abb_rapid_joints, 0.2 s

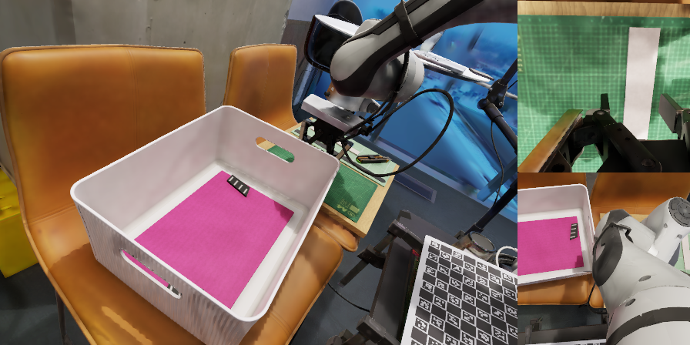R joints -2 45 -17 -103 24 144 53, 602 -192 64, -1 6 -100, 100 3 -1, 54. Camera 455 442 440, 33 -73 -60, -77 -57 27
MoveAbsJ [-2.0,45.1,-17.2,-103.4,23.8,144.1,53.4], vmax, fine, tool0;
g_MoveTo 53.9;

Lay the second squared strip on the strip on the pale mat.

MoveAbsJ [-1.2,46.8,-18.0,-102.2,23.6,145.7,55.2], vmax, fine, tool0;
g_MoveTo 53.7;
